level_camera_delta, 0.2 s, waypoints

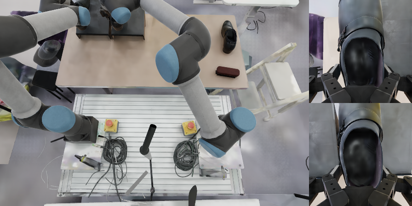R -222 766 814, 0 93 36, 100 1 -5, 72. L -452 771 831, 3 93 36, 100 -1 -5, 76. Camera 935, 1 94 34, 100 -1 0

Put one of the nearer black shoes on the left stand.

R501530507499500500461 L500529505499500500460
